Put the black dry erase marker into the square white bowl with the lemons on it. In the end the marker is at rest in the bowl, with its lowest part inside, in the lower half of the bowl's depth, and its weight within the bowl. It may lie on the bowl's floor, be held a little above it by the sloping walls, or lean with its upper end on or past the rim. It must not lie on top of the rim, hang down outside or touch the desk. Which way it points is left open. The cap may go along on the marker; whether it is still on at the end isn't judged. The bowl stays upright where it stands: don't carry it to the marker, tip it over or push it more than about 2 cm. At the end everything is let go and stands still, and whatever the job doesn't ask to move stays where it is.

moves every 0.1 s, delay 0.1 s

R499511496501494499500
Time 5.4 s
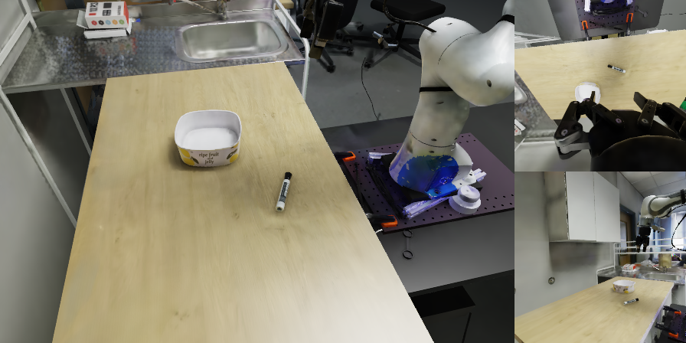C544 R524579415480598497511499401088e656522432

R497522492502487498500
R494541485503476497493
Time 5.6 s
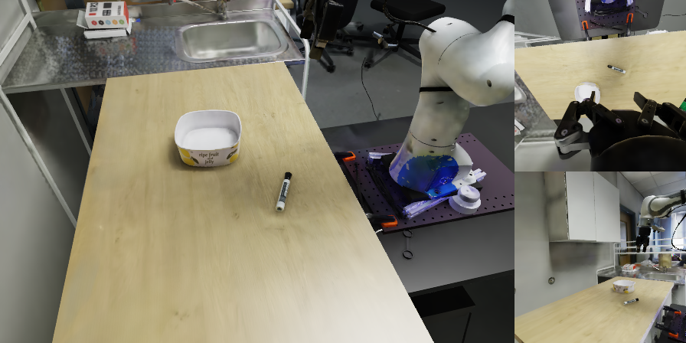C544 R524580415481598497513499401088e656521433

R491555480504468496493
R489565478504463496490
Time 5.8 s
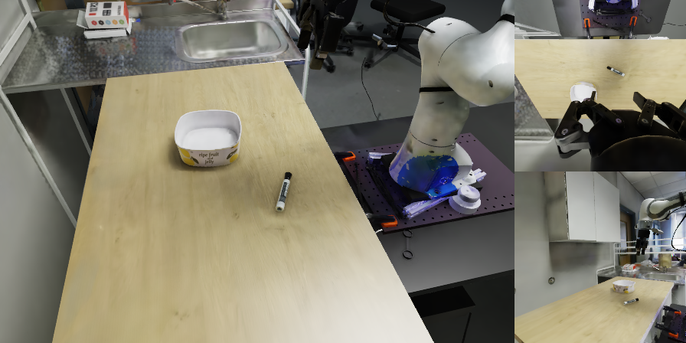C544 R523586412482598496524501403084e653520434

R488568478505461495500
R488568478505460495493
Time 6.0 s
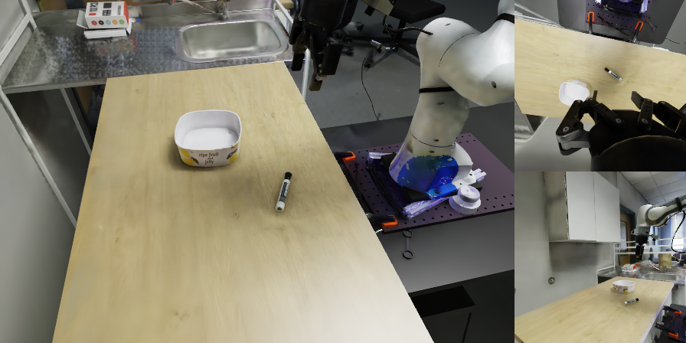C544 R522595408486599495542501409078e649517436

R488567478506460495500
R487567479506459496492
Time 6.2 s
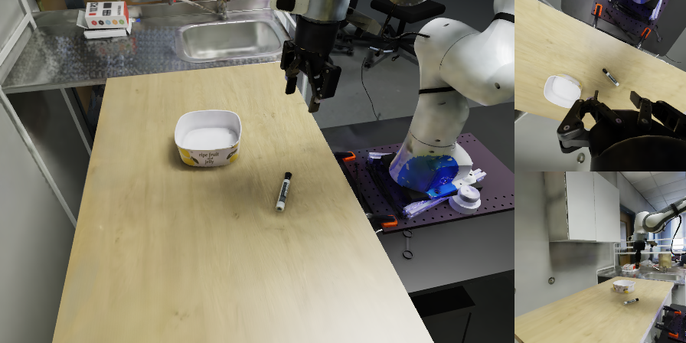C544 R521606405489599494559502419074e642514438

R487568480506459496495
R487569483506459495492
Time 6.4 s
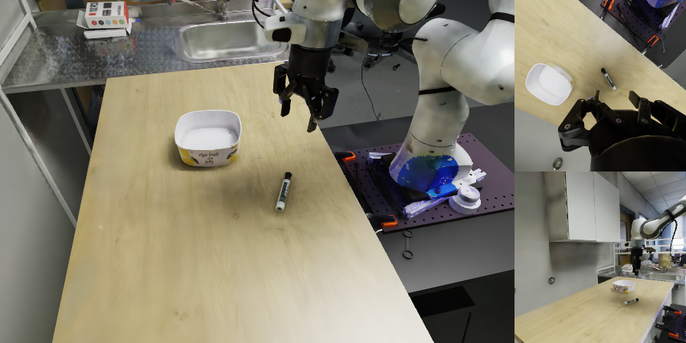C544 R520616401492600495574502433069e633510438

R488570485506459495500
R489562490505465496494
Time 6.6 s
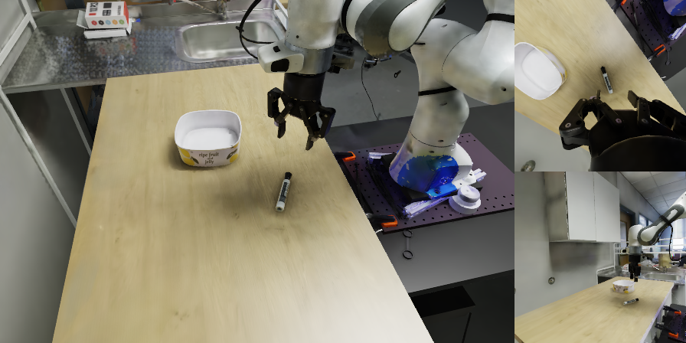C544 R519626398496600496586502449065e623508436

R490553494505470496500
R491533498504480498500
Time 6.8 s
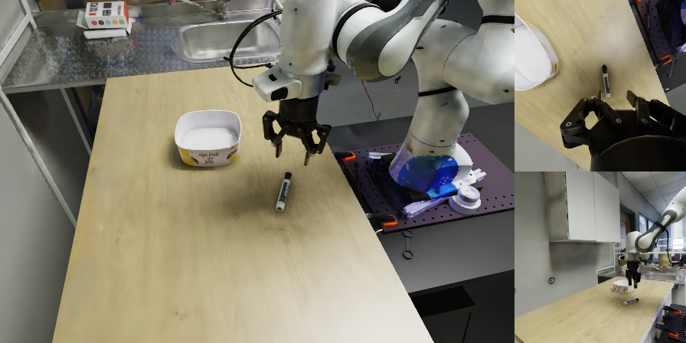C544 R519635396499600498594500465062e613506433

R491516500502488499500
R491503501501494501500
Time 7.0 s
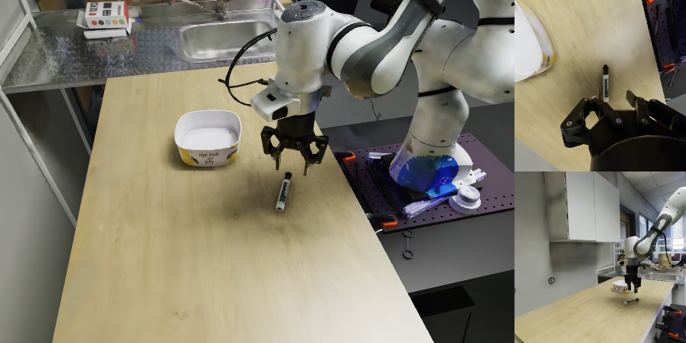C544 R519642395501600499597499474061e607505430

R492496502501496502500
R493495501500497502500
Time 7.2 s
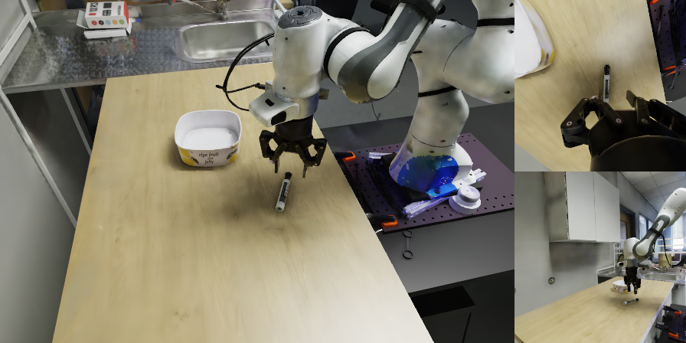C544 R518643395501600500597499476061e605505429

R494495501
R496496501
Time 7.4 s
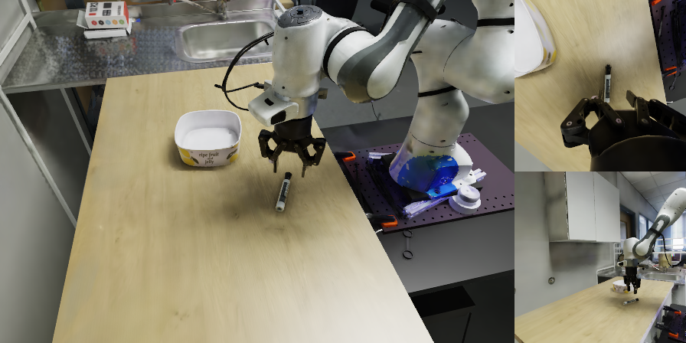C544 R518642395501600500597499477061e605505429

R498497501
hold
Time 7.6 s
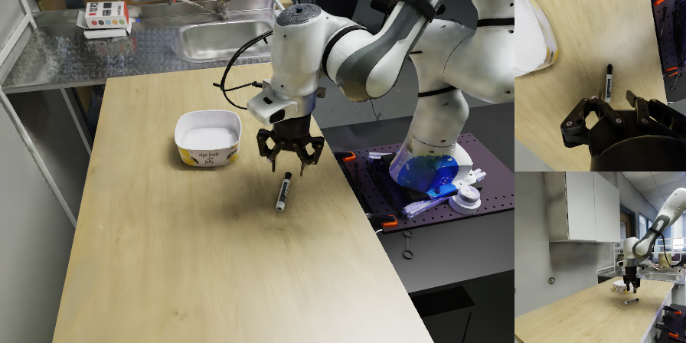C544 R517642395500600500598500478061e605505429

hold
hold
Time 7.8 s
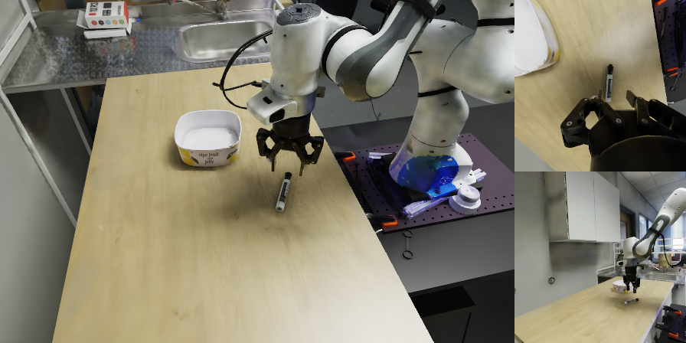C544 R516642396500600500598500479061e605505429

hold
hold
hold
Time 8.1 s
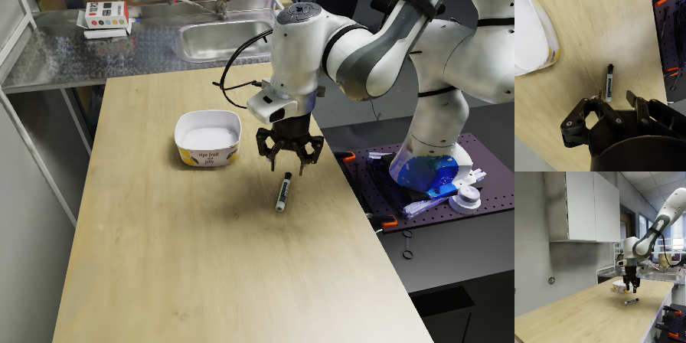C544 R516641395500600500598500479061e605505429

hold
R502501501
R499511500
R495520500
R494533500
R493545499
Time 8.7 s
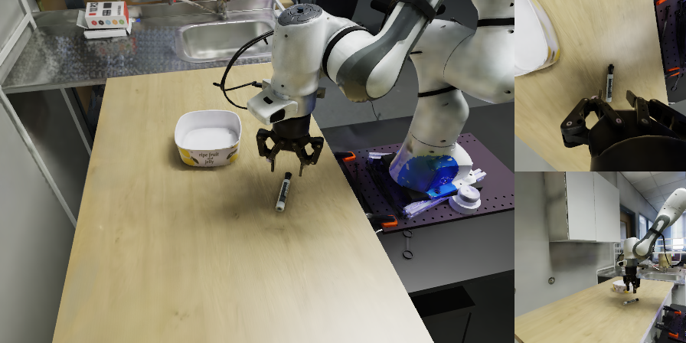C544 R516643396499600499598501479061e604505429

R494547499
R495545498
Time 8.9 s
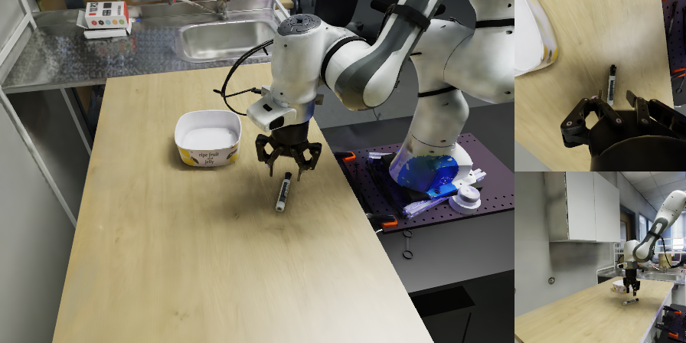C544 R515648396498600500598502479061e600506427

R497535498
R498525497
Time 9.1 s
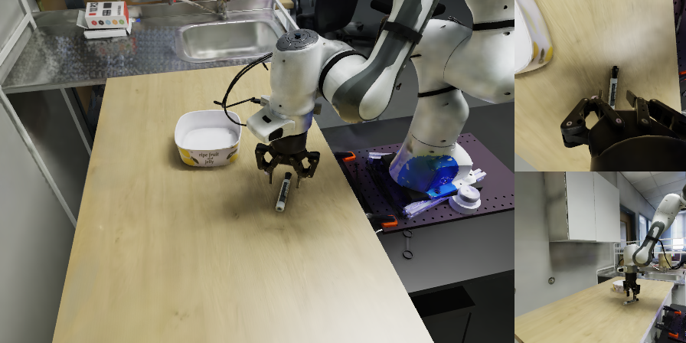C544 R515654396499600500598501480061e594506424

R497515497499502499460
R496509497499502499460
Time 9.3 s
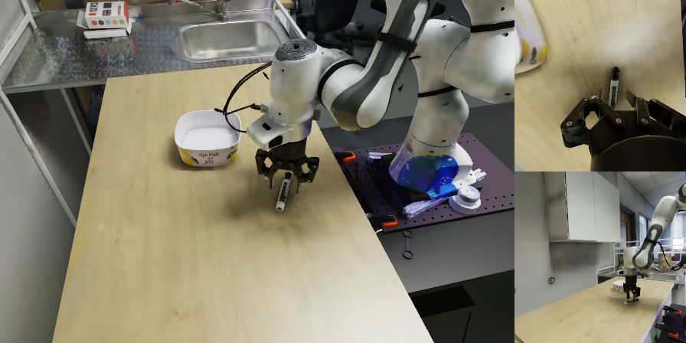C544 R516657396499600501598501480059e591507422

R496506497499502499460
R496505497499502499460
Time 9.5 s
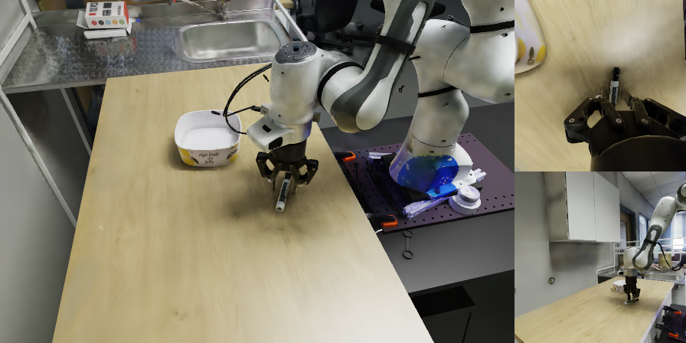C544 R516658396499600501598501480046e590507421

R496504497499502499465
R496504497499502499476
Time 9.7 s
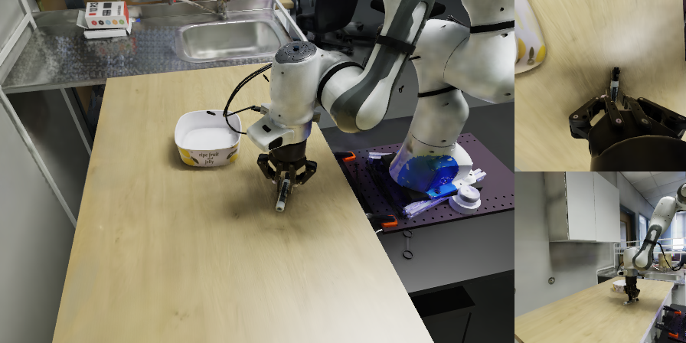C544 R516658396499600501598501479021e590507421

R496504497499501499484
R497504497500500499484
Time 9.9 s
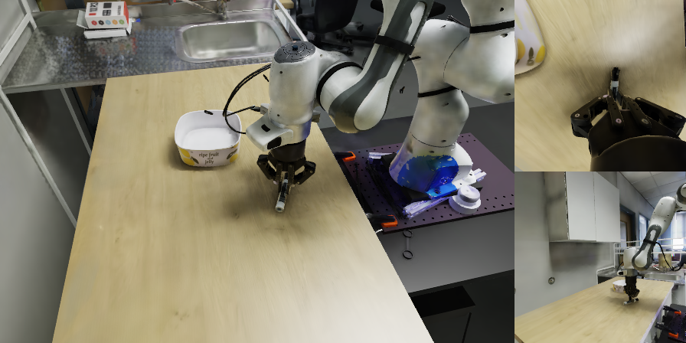C544 R515658396499600500598501478017e590507421

R499504498500500499484
R501504499
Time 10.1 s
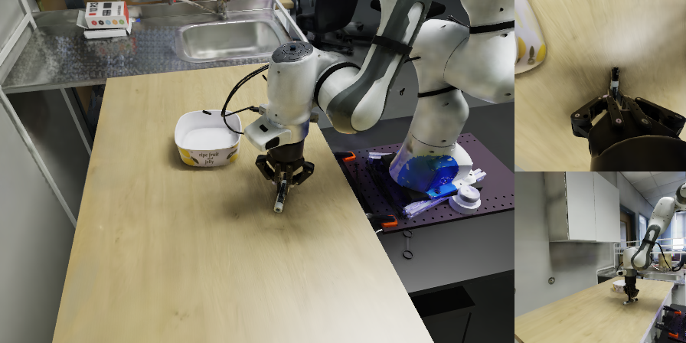C544 R514658396499600500598500478017e589507421

R502504500
R503504501
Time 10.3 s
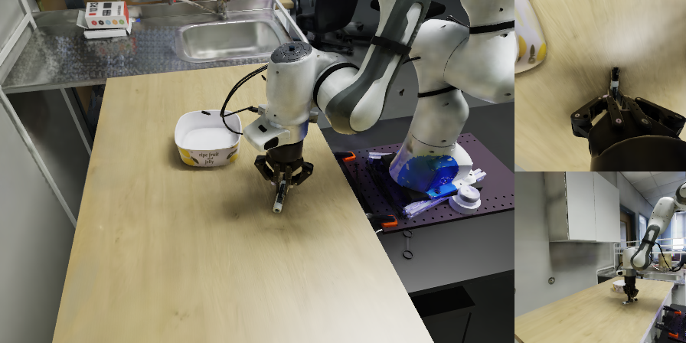C544 R514658395499600499598500478017e589507421

R503504501
R501493502
R500481504
R490464513
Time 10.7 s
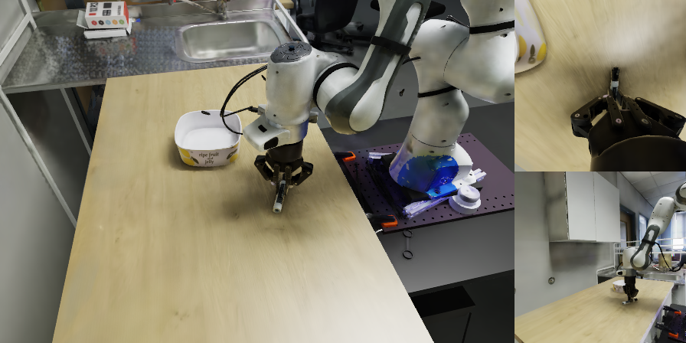C544 R514658395500600499598500478017e589507421

R480449522
R466441538
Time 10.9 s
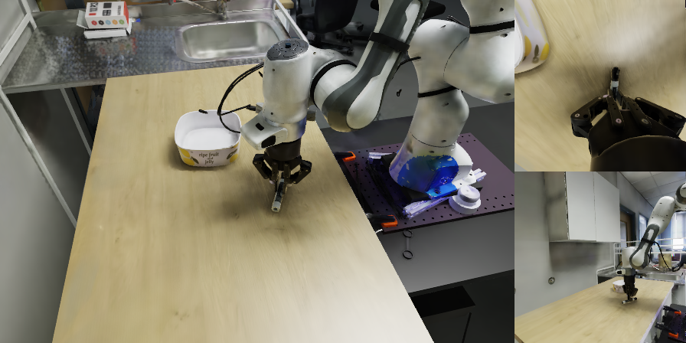C544 R512655396501600499598499478017e590507421

R456440551
R450449561
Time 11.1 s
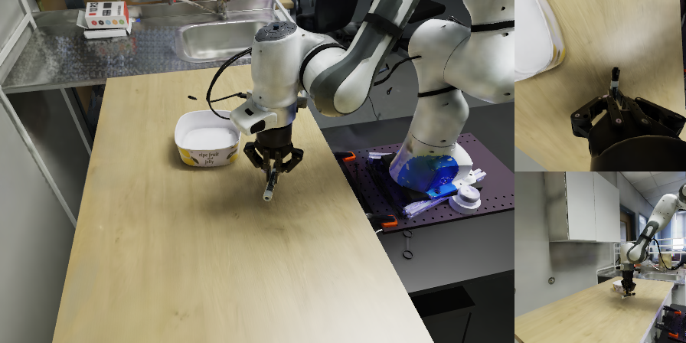C544 R506648399501600498597499478017e592507424

R446458565
R444470565503499500490
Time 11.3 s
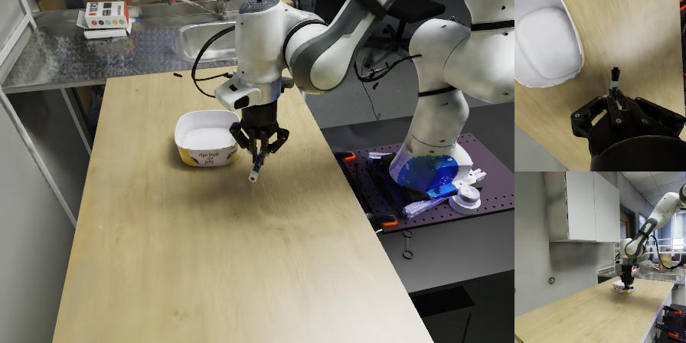C544 R498641407499600498597500478017e593506426

R442479564503499499490
R440489562503499498490
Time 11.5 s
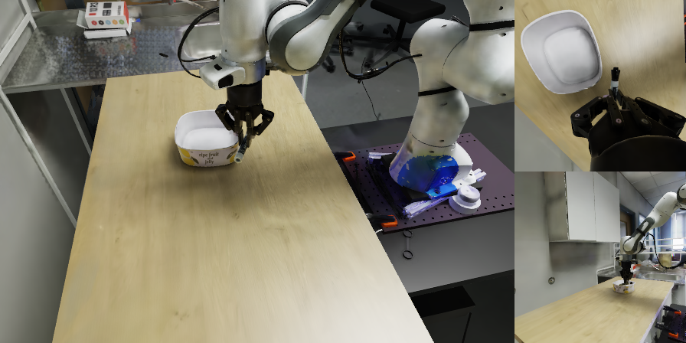C544 R489636416498600498598502478017e591507426

R438496561502500497490
R446501553502500497490
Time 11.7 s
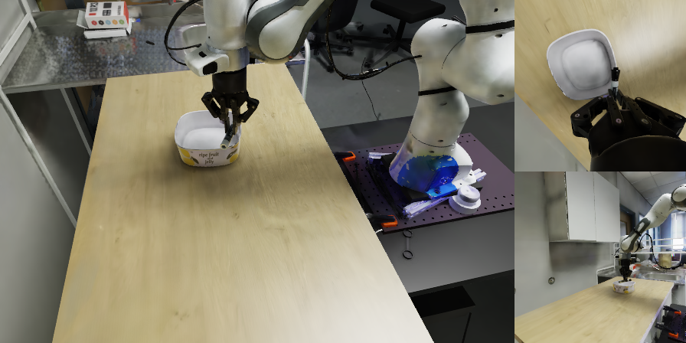C544 R481634425497600499598502478017e585508425

R454504545501500497490
R472503528501500497490
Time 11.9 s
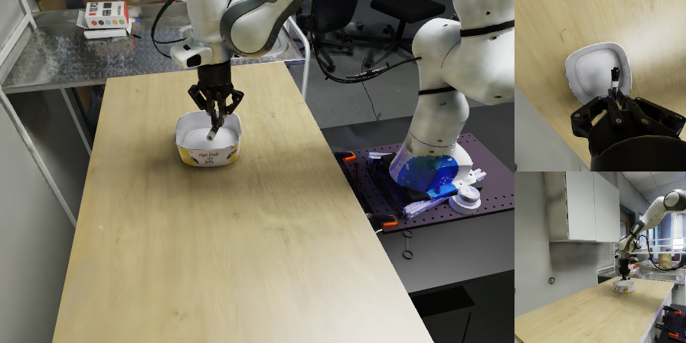C544 R472634433498600500598502478017e578511424

R485500516
R495496507
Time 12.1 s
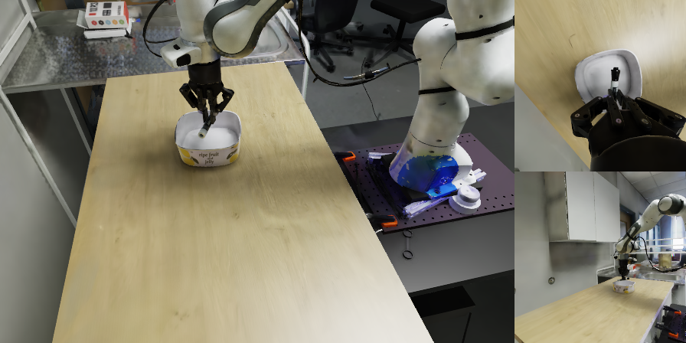C544 R467636437498600500598502479017e572513423

R501492504
R503491504
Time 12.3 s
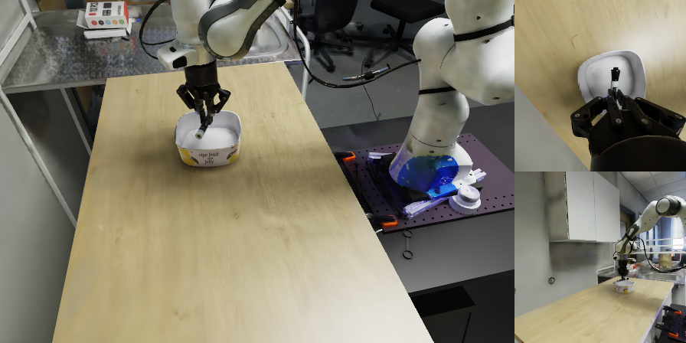C544 R466637437499600501598501479017e571514422

R504491503
R504492504
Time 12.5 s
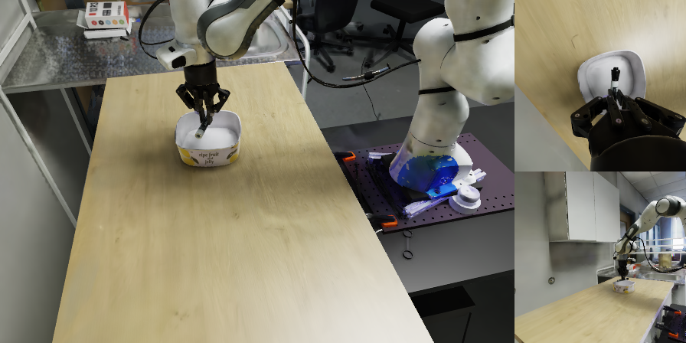C544 R466637437499600501598501479017e570514422

R504493503
R504495501
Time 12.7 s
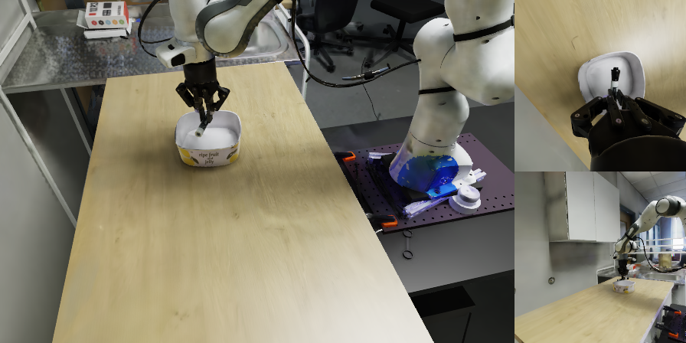C544 R466636438500600501598500478017e570514423

R503497499
R503499498
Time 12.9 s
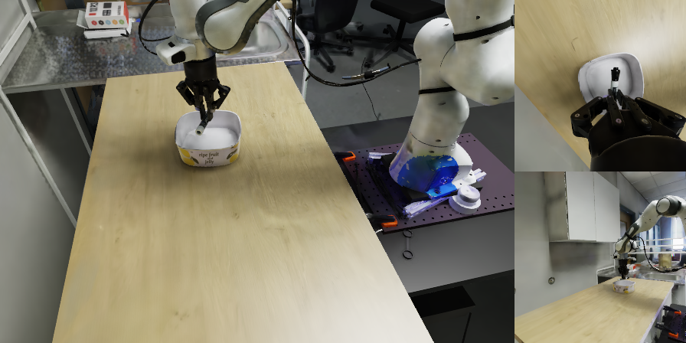C544 R466635438500600500598500478017e571514423

R503500499
R503502500
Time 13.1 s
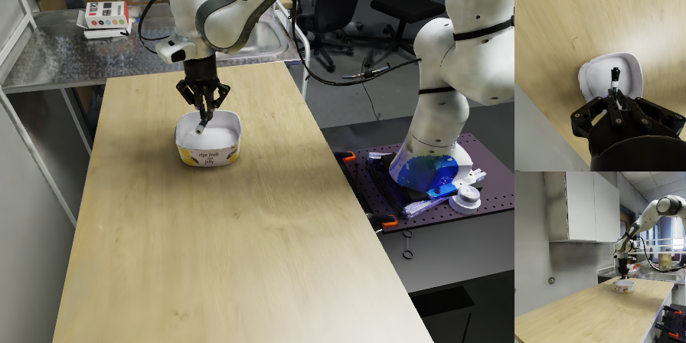C544 R466634438500600500598500478017e571514423

R503502501
R502501501
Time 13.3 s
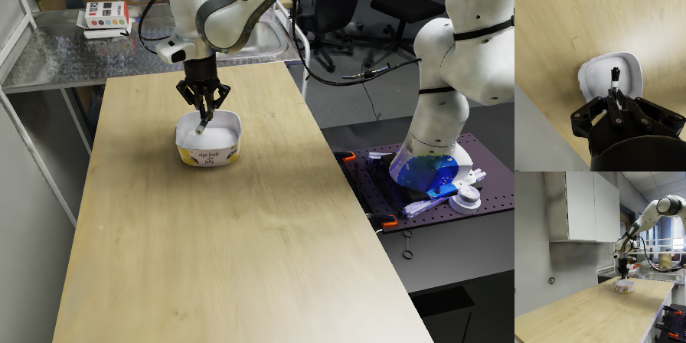C544 R466635438500600500598500478017e571514423

hold
hold
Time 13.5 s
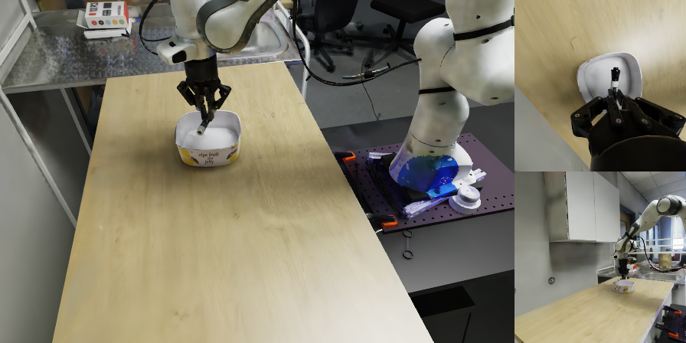C544 R467635438501600500598499478017e572513423

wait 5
R498513502
R496525503
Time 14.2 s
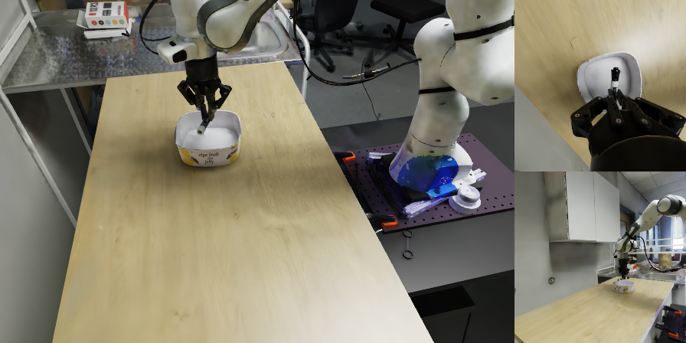C544 R467635438500600500598500478017e572513423

R495542503
R493556503
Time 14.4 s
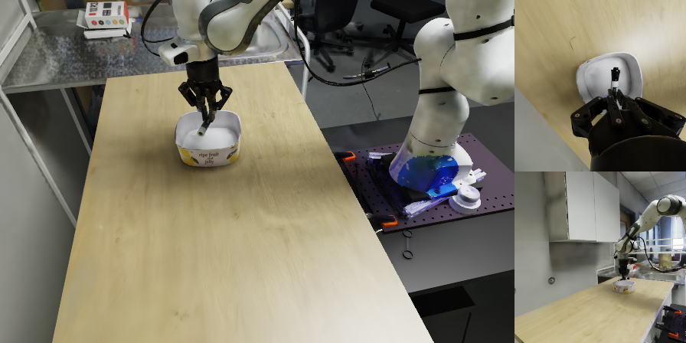C544 R467637438500600500598500478017e571514423

R492558501
R492554500
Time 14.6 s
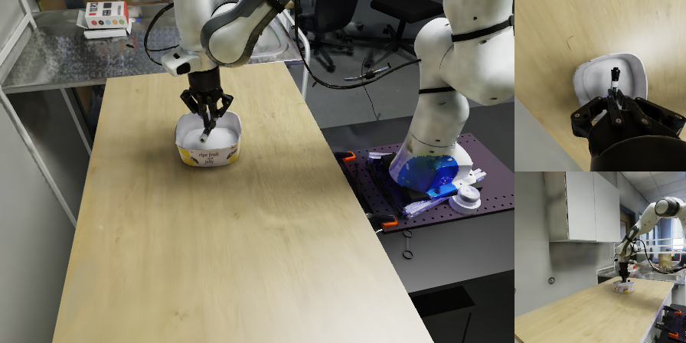C544 R467644439500600501598500479017e568515423

R491540499
R492528499
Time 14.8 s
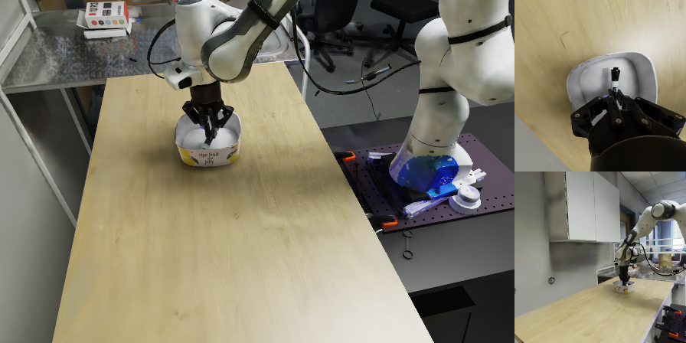C544 R468651439501600502598500479017e564518422

R491516499498501501522
R491508499498501501522
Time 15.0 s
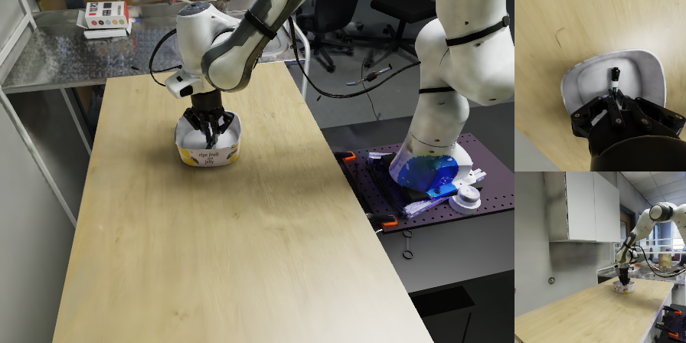C544 R468655439501600502598500479017e561520421

R491505499498501501522
R492504498498500501512
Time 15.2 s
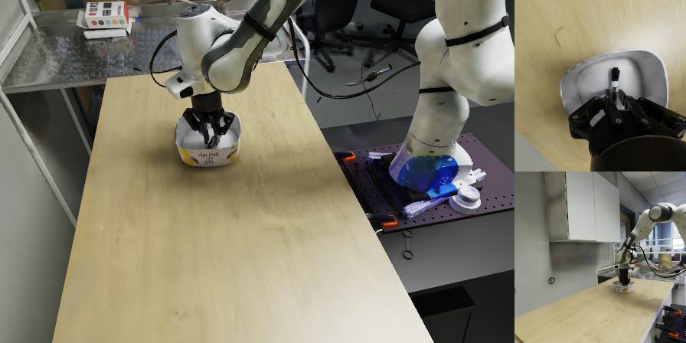C544 R467656439501600502598500479032e561520421

R492504498
R492504498
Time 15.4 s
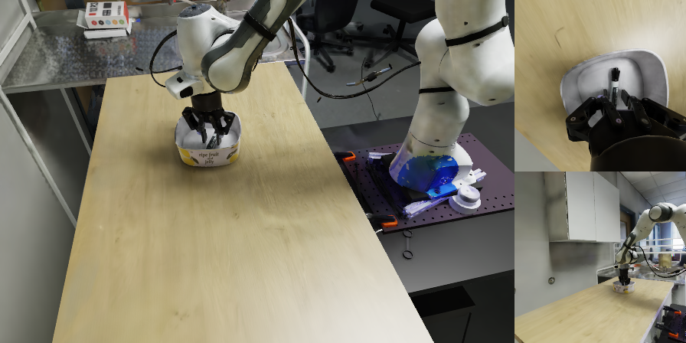C544 R467656439500600502598500479039e561520421

R493504499
R494504500
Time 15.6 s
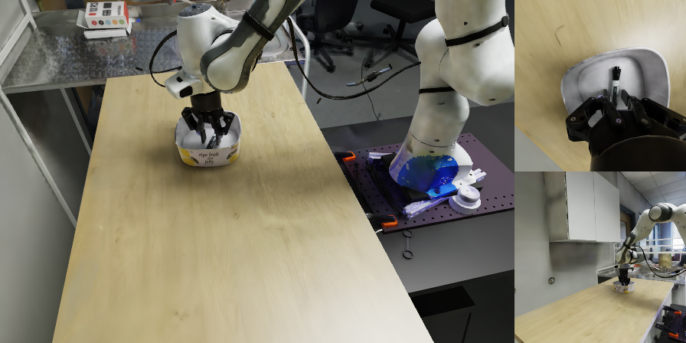C544 R467656439500600500598500479039e561520421

R496504500
R498503500
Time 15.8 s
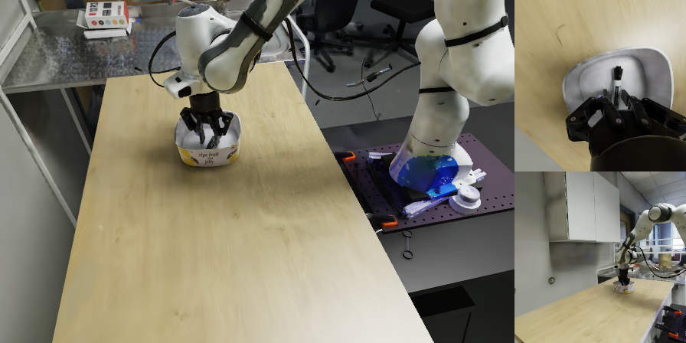C544 R466656439500600500598500479039e560521421

hold
hold
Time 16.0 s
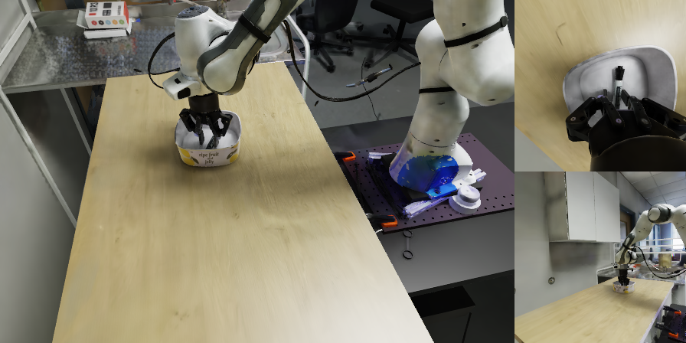C544 R465657439500600500598500479039e559521421

R500486500500500500514
R501472500500500500514
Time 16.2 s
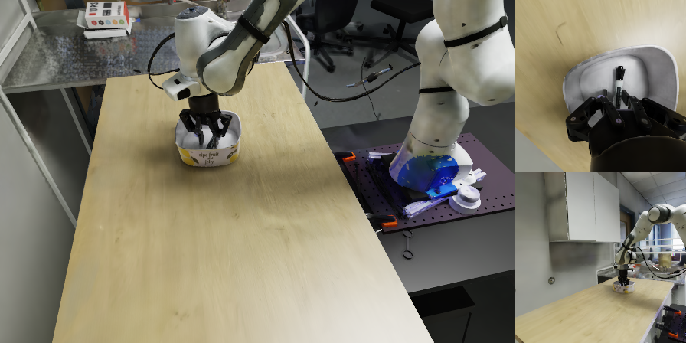C544 R465657439500600500598500479039e559521421

R502451500500500500540
R506433500500500499537
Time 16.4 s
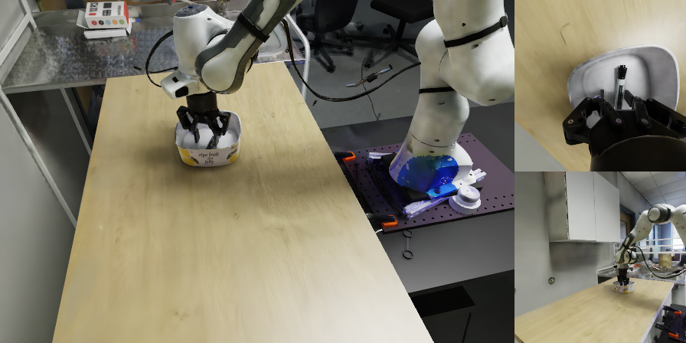C544 R463655438499600500598501479053e560521421

R510425502501501498536
R512424502501501498526
